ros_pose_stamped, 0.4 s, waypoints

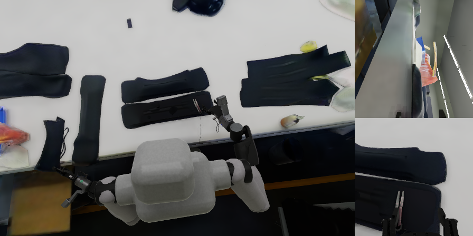R 382 -256 112, 79 28 -54, 27 -96 -10, 70. L 149 669 10, 59 81 0, 0 0 100, 69. Camera 29 -23 1182, 27 -3 -96, -14 -99 -1
right_pose: {position: {x: 0.3818, y: -0.2563, z: 0.1117}, orientation: {x: -0.873, y: -0.098, z: -0.465, w: 0.111}}
right_gripper: {position: 0.0695}
left_pose: {position: {x: 0.1494, y: 0.6688, z: 0.0100}, orientation: {x: 0.221, y: 0.672, z: 0.673, w: 0.217}}
left_gripper: {position: 0.0694}

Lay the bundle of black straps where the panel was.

right_pose: {position: {x: 0.3824, y: -0.2560, z: 0.1113}, orientation: {x: -0.872, y: -0.097, z: -0.465, w: 0.113}}
right_gripper: {position: 0.0704}
left_pose: {position: {x: 0.1556, y: 0.6771, z: 0.0090}, orientation: {x: 0.221, y: 0.673, z: 0.671, w: 0.218}}
left_gripper: {position: 0.0142}
